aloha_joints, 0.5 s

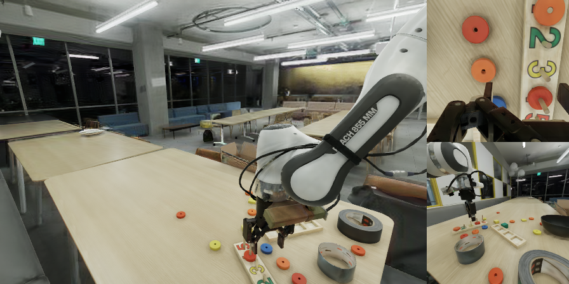R joints -5 -2 20 -148 0 147 45, 433 115 68, 0 0 -100, 50 87 0, 73. Camera 195 557 500, 69 -68 -25, -71 -71 -2
[-0.096, -0.043, 0.356, -2.579, -0.004, 2.567, 0.781, 0.87]

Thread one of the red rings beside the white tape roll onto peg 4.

[-0.056, -0.212, 0.346, -2.830, 0.116, 2.654, 0.673, 0.92]
